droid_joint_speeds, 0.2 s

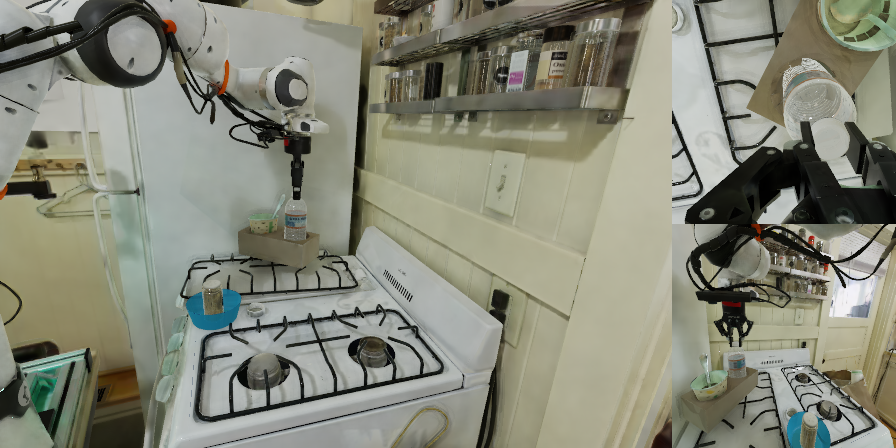R joints 21 27 12 -79 -6 105 55, 600 346 270, -2 -1 -100, 39 92 -2, 28. Camera 254 -528 482, 46 84 -30, 88 -46 5

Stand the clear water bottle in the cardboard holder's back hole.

[0.00, 0.00, 0.00, 0.00, 0.00, -0.01, 0.00, 1.00]
